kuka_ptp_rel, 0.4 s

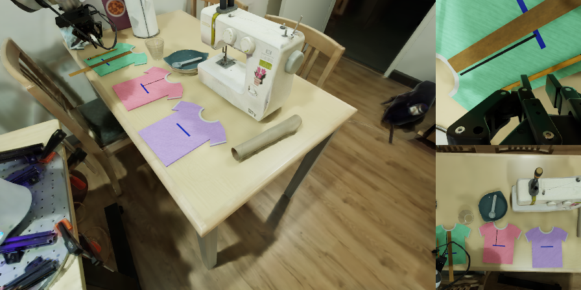R joints 60 62 8 -62 -21 129 2, 368 715 64, 20 5 -98, -95 28 -17, 24. Camera 351 -428 552, 32 53 -78, 86 -50 1

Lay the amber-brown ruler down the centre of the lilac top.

PTP_REL {A1 0.81, A2 -4.29, A3 -1.12, A4 -7.85, A5 4.63, A6 1.70, A7 16.61}
GRIP(67.3)
